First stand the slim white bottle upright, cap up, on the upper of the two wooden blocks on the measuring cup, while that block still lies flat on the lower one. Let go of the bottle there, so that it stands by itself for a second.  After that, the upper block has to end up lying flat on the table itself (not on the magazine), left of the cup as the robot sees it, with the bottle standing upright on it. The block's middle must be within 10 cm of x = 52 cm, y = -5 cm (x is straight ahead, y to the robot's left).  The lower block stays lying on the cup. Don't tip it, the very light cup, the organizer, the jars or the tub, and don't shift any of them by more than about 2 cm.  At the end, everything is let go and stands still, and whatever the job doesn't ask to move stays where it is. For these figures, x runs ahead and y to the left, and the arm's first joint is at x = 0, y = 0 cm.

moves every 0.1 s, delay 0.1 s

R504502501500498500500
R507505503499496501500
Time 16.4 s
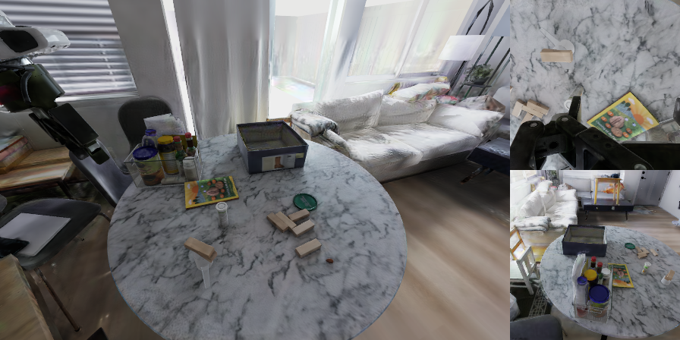C535 R422553329527596504416522549088e339463230

R518511507498490502500
R529517512498485503500
R539521516497481504500
R544524518496478505500
R537520517496482504500
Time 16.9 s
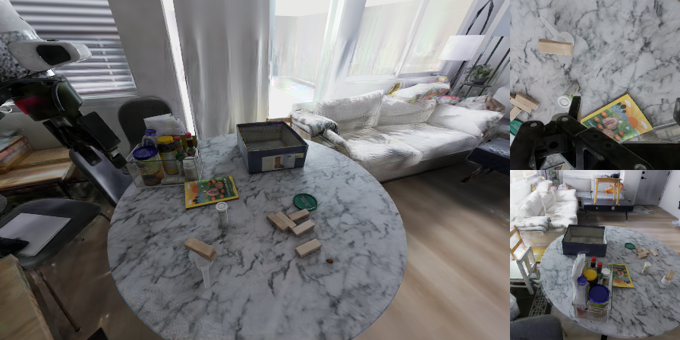C535 R428558331523597506409520537088e344460235

R538520519496482504500
R539520520496480503500
R533516518497483503500
R536518518497482503500
R538520520497481504500
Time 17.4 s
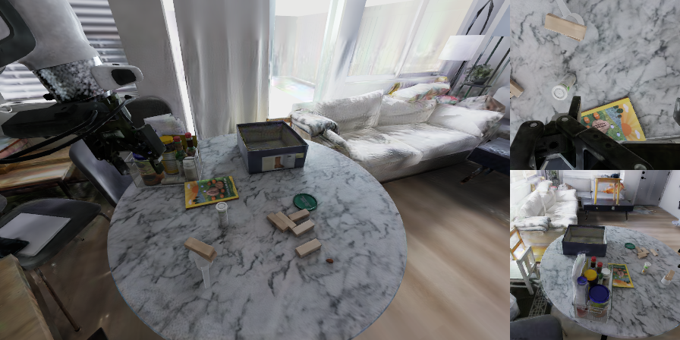C535 R441566335517598505402516512088e359456248

R532516518498484504500
R535519519498483504500
R538521521498481505500
R532517518499484504500
R535520519498482504500
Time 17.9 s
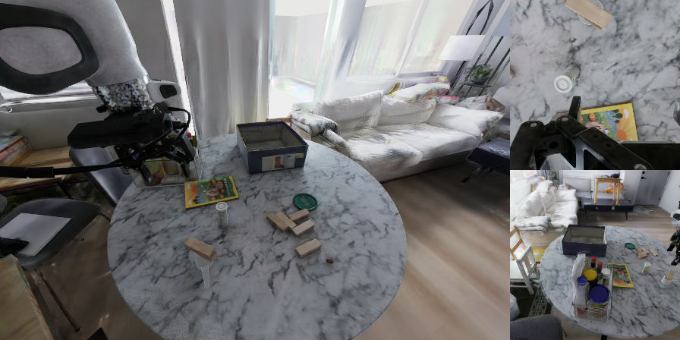C535 R452573340510599504401510490088e370456261

R537523519498480504500
R529517517499484503500
R532521517498484504500
R532523517498483504500
R529521515498485504500
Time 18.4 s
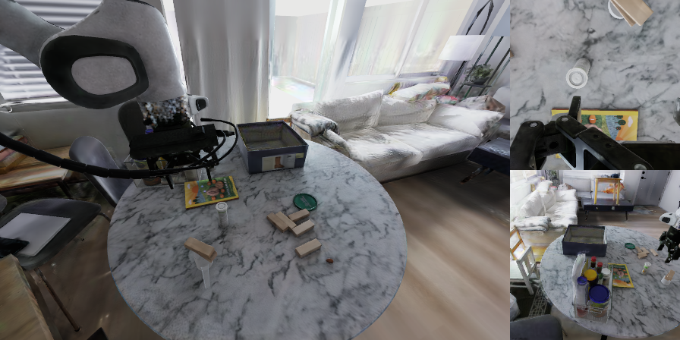C535 R461580344506600503404506471088e378459272

R528522513498487503500
R525520510498490503500
R522517508498492503500
R519514507499493503500
R516511507499494503500
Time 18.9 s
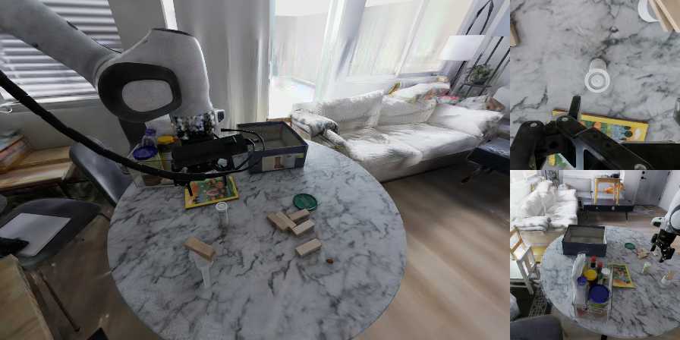C535 R470589348503600501410503457088e386464283

R513508506500495503500
R509505505500497503500
R507504505500497503500
R506504504500497503500
R506505505501497503500
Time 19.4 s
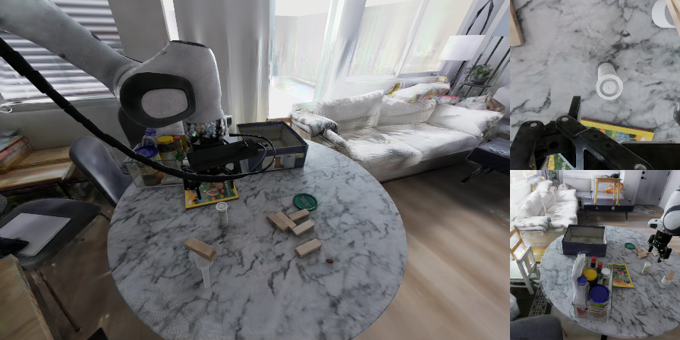C535 R473592348502600499412502453088e389467287

R506506505501496502500
R505504504501497502500
R504502504
R503500504
R502499504
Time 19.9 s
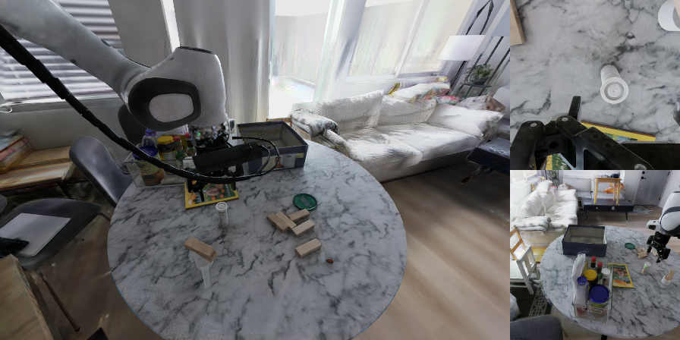C535 R474594349501600499413501451088e391468289

R501498503
R501498503
R501498502
hold
hold
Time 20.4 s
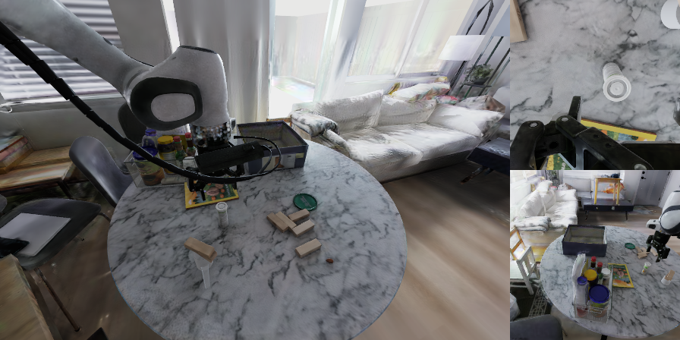C535 R475593350500600500413500450088e391469289

hold
hold
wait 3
R500505500500500500495
R500509501500500500495
R500519502500500500483
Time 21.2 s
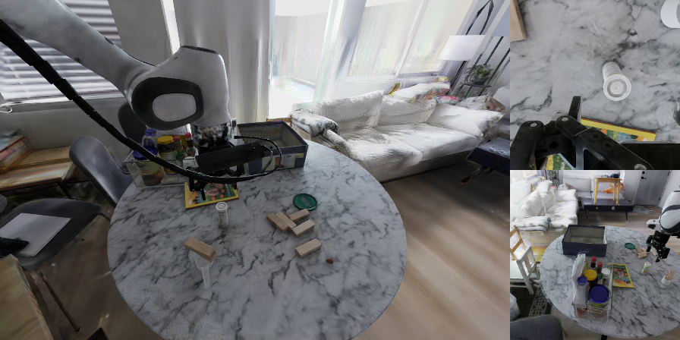C535 R475594350500600500413500450083e392469290

R501525503500500500488
R503526504500500499489
R505525504501500498491
R506521504501500498492
R506516504502500498495
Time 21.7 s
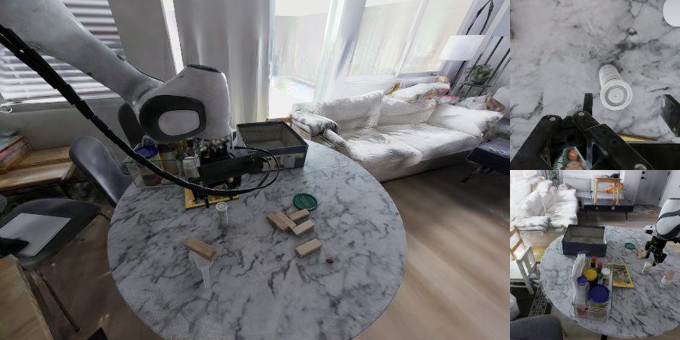C535 R473602350498600499413497450062e394472293

R506513504
R506509503502500497500
R505509503501500497500
R504509503
R504510503
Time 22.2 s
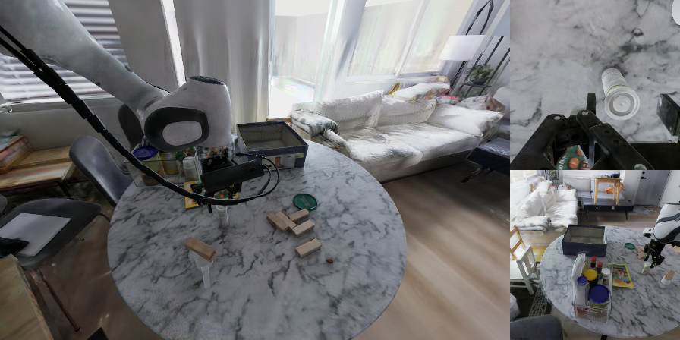C535 R474606350498600499413497450063e396474294

R504508503
R504505503
R505503502
R505501502
R503501502
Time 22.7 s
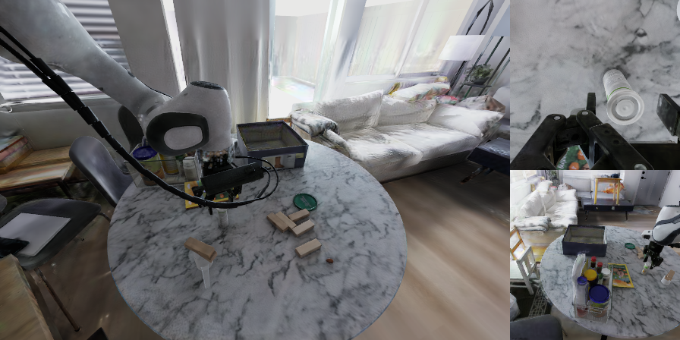C535 R474608351499600499413498450063e396475295

hold
hold
hold
R499500498
R499500498
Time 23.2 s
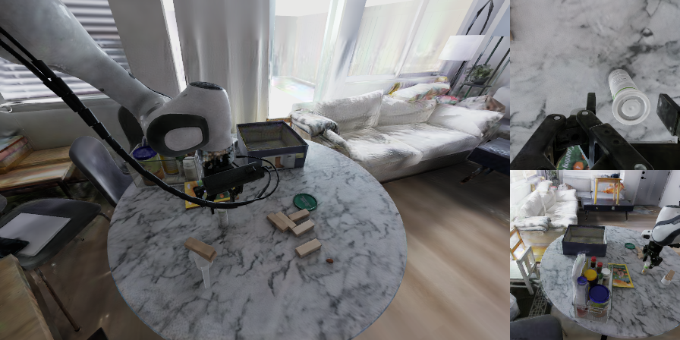C535 R475609351500600500413500450063e397475296

R499500498
R498500499
R498500499
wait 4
R499498500500500500460
R499498500500500500460
R499498500500500500460
R499498500500500500460
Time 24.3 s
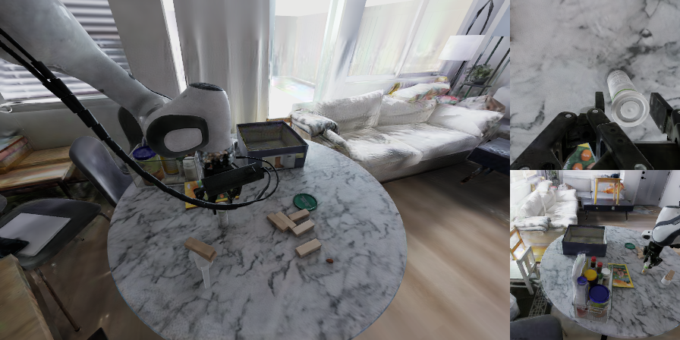C535 R475609351500600500413500450038e397475296

R499498500500500500462
R499499500500500500466
R499499499500500500466
R499499499500500500466
R500499499
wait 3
R500494500
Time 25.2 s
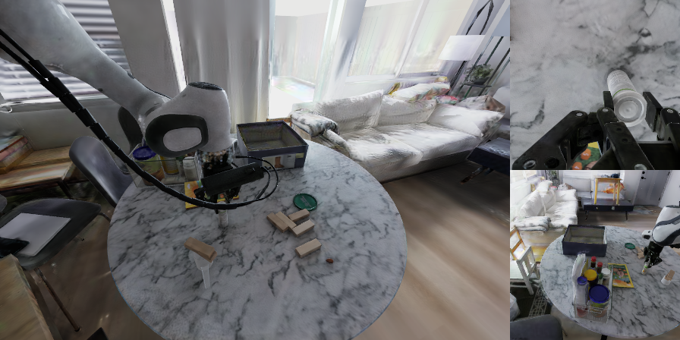C535 R475608351500600500413500450034e396474295

R500489500
R500472499
R499458498
R493444489
R489435481
R485444473498494501490
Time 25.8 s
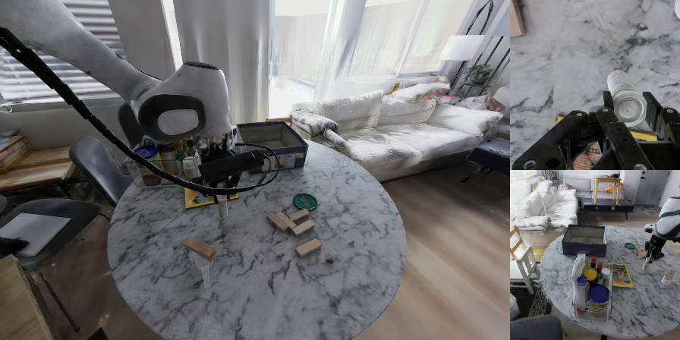C535 R475597352501600502413501450034e393470291

R482456468498488501490
R479472465497481501490
R479484463497476501490
R478491461497474501490
R477494460497474500490
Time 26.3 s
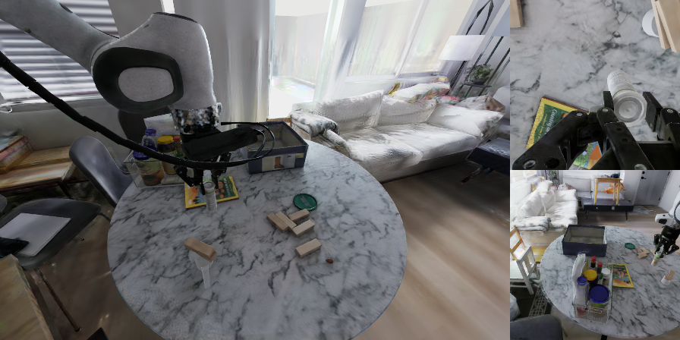C535 R468583342500600502425501434034e384462278

R477496460498475500490
R479497463499477500490
R483498467500480499490
R491498477500486499490
R495499480500488498490
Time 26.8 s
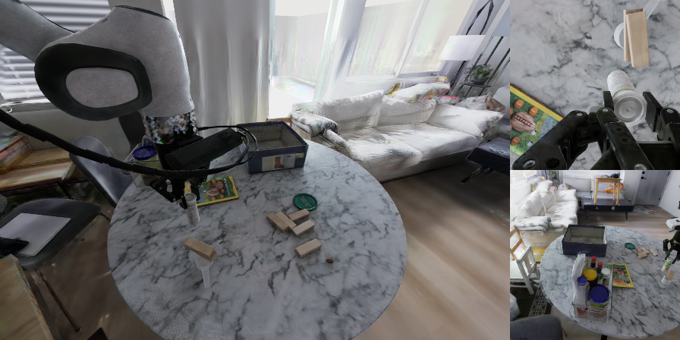C535 R460582331498600501443499418034e378458269

R497499483499489498490
R498499484499490498490
R499499485499491498490
R501498486500492499490
R502498487500493499490
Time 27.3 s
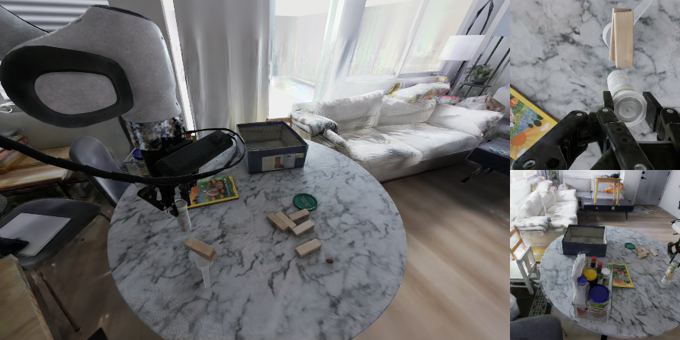C535 R456583327498600500452499412034e375457265

R503498488500493498490
R502498488500493498490
R503498489500493498490
R504498491499495499490
R506497493499496499490
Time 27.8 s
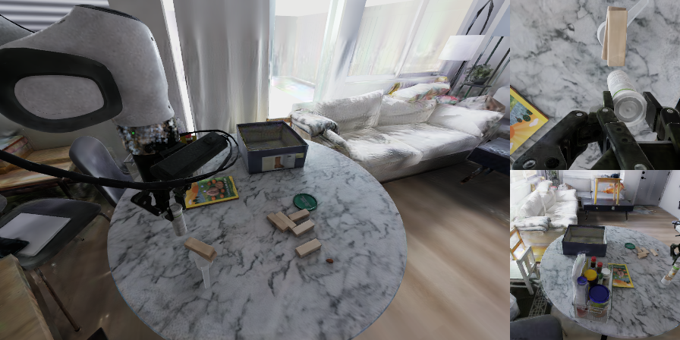C535 R455583324499600501457500410034e374457263

R507497494499497499490
R507498495
R507498495
R507498496
R505498498
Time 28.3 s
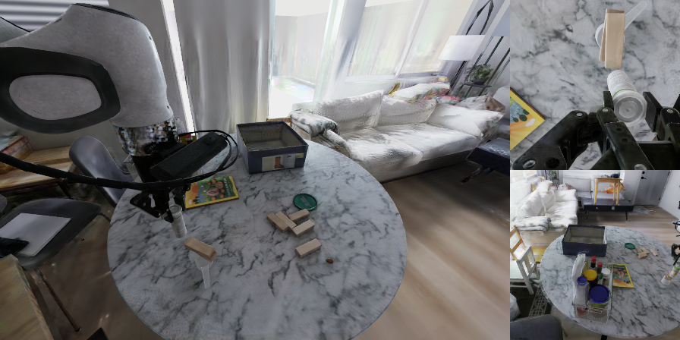C535 R455583323499600500459500409034e373457263

R504498500
R503498501
R502499502
hold
hold
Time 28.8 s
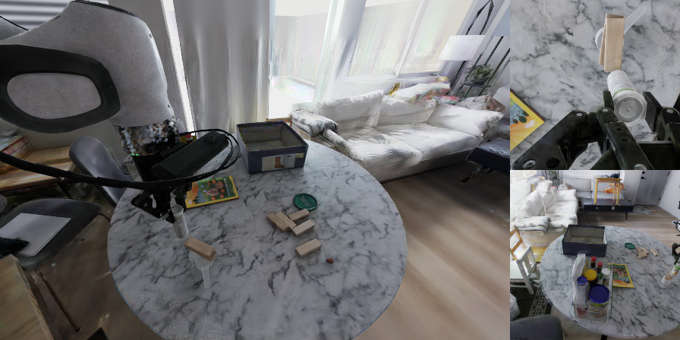C535 R456582323500600500459500409034e373457263

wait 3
R504502499
R509503497
R518504494
R524506493
R525506493
R520506495
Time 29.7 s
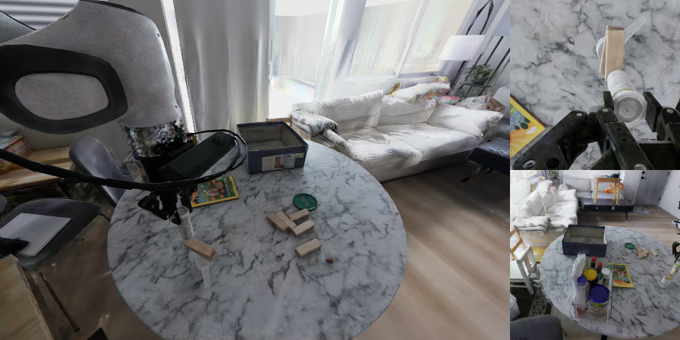C535 R461582321500600500460500409034e375457264

R515508498
R511509500
R508509501
R506510502
R505511502
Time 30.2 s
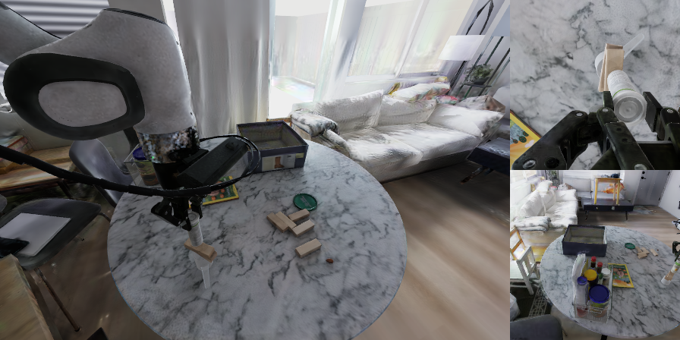C535 R466584319500600498460498408034e378458267

R504510503
R504510503
R504511504
R504509504
R503507504
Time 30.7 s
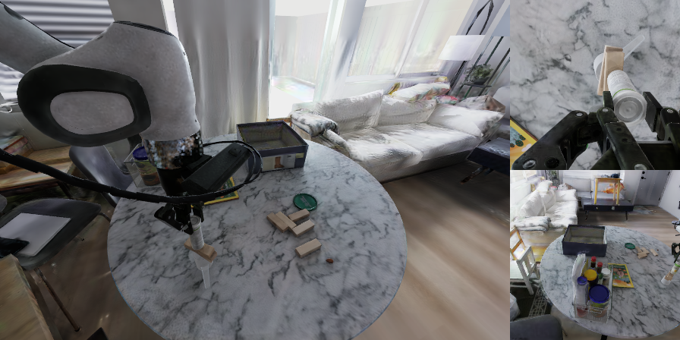C535 R466587319499600497460497408034e380459269

R503505504503500499490
R503504504503500499490
R502503504503501499490
R502503503503501500490
R501503502
